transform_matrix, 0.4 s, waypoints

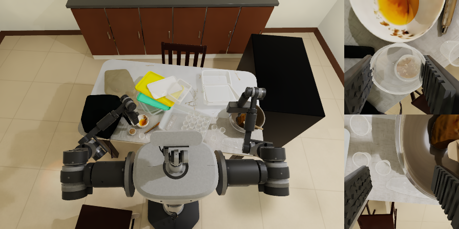R 484 -434 199, 2 -1 -100, -3 -100 1, 57. L 492 292 103, -5 -3 -100, -79 -60 6, 40. Camera -179 15 1399, 49 -1 -87, -2 -100 0
right matrix: 0.999 -0.034 0.020 0.484 -0.034 -0.999 -0.007 -0.434 0.021 0.007 -1.000 0.199; gripper: 0.057
left matrix: 0.605 -0.795 -0.053 0.492 -0.796 -0.604 -0.030 0.292 -0.008 0.060 -0.998 0.103; gripper: 0.040

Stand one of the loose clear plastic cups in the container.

right matrix: 0.999 -0.034 0.020 0.484 -0.034 -0.999 -0.008 -0.434 0.021 0.007 -1.000 0.199; gripper: 0.056
left matrix: 0.868 -0.490 -0.075 0.492 -0.494 -0.869 -0.039 0.211 -0.046 0.071 -0.996 0.101; gripper: 0.039
